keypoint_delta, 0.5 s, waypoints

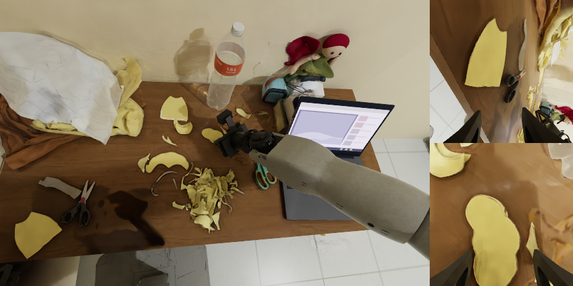R 129 665 278, -38 82 43, 74 -1 67, 59. L -389 626 -112, 18 50 85, 11 -86 49, 39. Camera 693, 14 92 36, 99 -15 0

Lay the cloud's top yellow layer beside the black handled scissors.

R499515498501498502494499497 L500500500500496502499504498
